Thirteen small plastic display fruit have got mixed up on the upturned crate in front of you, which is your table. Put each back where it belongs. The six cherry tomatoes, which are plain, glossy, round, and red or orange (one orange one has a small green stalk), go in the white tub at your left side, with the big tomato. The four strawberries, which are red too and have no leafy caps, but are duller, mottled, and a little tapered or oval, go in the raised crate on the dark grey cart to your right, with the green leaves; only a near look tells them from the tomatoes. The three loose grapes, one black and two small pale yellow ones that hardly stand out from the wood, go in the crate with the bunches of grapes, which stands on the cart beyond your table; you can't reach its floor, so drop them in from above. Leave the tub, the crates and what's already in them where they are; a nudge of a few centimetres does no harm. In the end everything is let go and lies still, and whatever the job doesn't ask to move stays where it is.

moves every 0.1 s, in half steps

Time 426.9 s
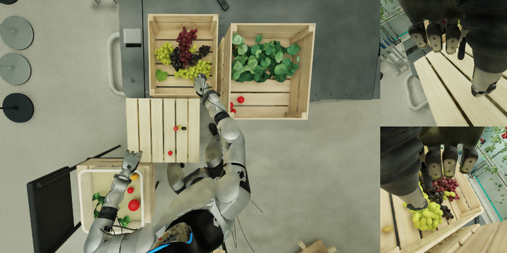C596 R516695283525594522422507562027e533629225 L430687188495599488535513593054e425613142

hold
hold
hold
R485510479498490496500
R468518458497478493500
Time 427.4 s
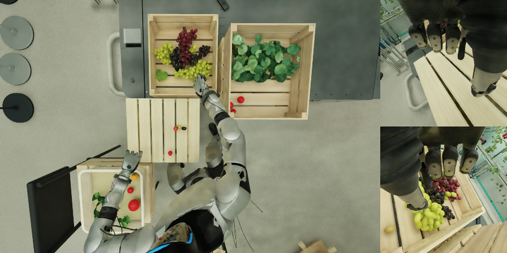C596 R515696281525594521420508560027e534630225 L430687188495599488535513593054e425613142

R456520443497468491500
R452518438497464491500
R453516436497464491500
R454514435495466492500
